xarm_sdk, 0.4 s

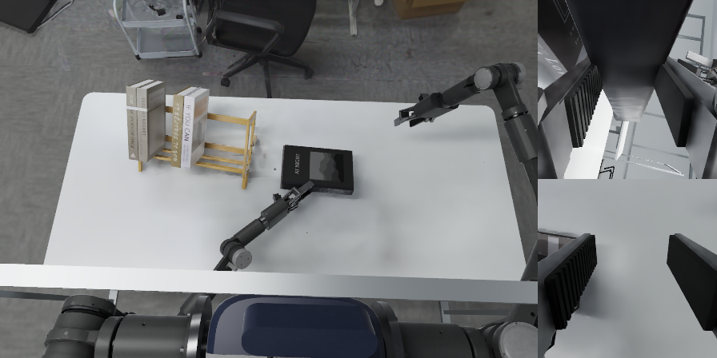R 655 -391 220, 16 21 -96, 9 -98 -20, 48. L 457 -87 108, 65 -74 -15, 21 -1 98, 34. Camera 62 51 1269, 34 0 -94, 3 -100 1
right.set_servo_cartesian([655.4, -391.5, 219.8, -168.1, -10.3, 3.0])
right.set_gripper_position(548)
left.set_servo_cartesian([456.6, -87.0, 108.2, 98.9, 8.6, 42.5])
left.set_gripper_position(381)

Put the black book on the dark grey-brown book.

right.set_servo_cartesian([655.3, -391.5, 219.8, -168.1, -10.3, 2.9])
right.set_gripper_position(568)
left.set_servo_cartesian([455.9, -86.5, 92.5, 98.6, 9.1, 43.5])
left.set_gripper_position(342)
